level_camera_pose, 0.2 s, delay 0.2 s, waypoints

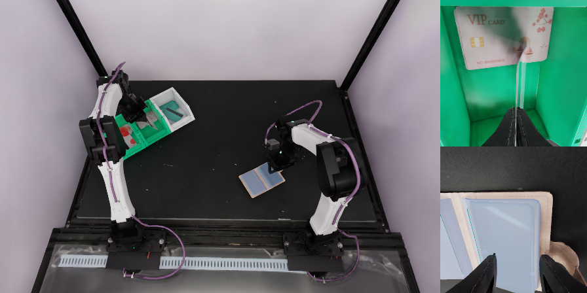R 195 926 442, -21 97 -12, 88 24 40, 33. L -337 878 661, 27 96 12, 79 -29 55, 0. Camera 956, -2 86 51, 100 2 0
R549731360479597488588524540033 L416720415527596512579471555000

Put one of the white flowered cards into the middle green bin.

R549732361479597488588524541034 L416719416526595517578469554000
